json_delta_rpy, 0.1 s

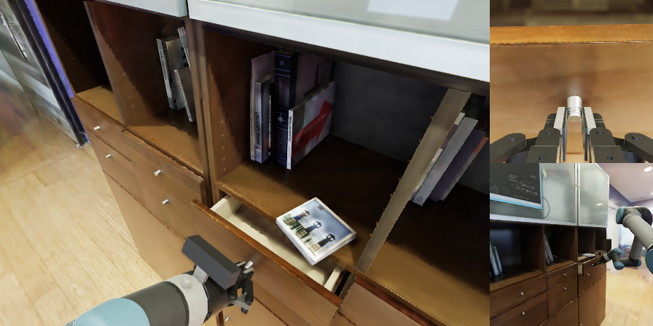R 659 -340 -66, 79 0 -62, 0 -100 0, 11. Camera 458 -510 430, 59 49 -64, 64 -77 0

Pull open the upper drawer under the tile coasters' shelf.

{"arm": {"position": {"x": -5.9, "y": 0.0, "z": 0.2}, "rotation": {"roll": 0.0, "pitch": 0.6, "yaw": 0.0}, "grip": 0.00}}
